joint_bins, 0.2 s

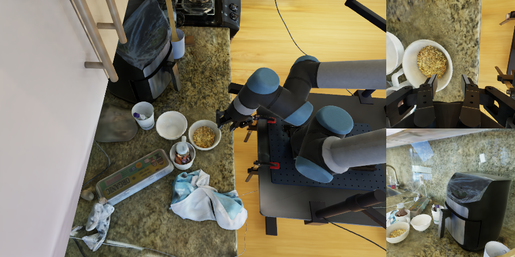R joints -205 -113 144 -134 -84 66, 358 10 137, 24 0 -97, -97 0 -24, 38. Camera 452 443 949, 3 -45 -89, -100 -7 0

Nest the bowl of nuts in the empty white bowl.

130 149 136 99 128 130 114
